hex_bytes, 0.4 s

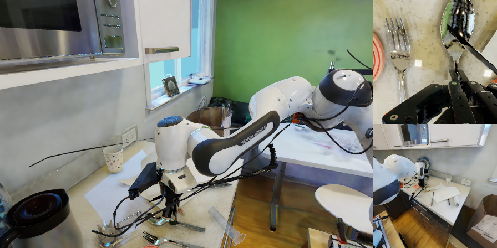R -44 536 522, -1 100 0, 23 0 97, 7. Camera 556, 0 36 93, 100 0 0

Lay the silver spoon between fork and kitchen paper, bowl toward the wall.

80080080081E80E807C41
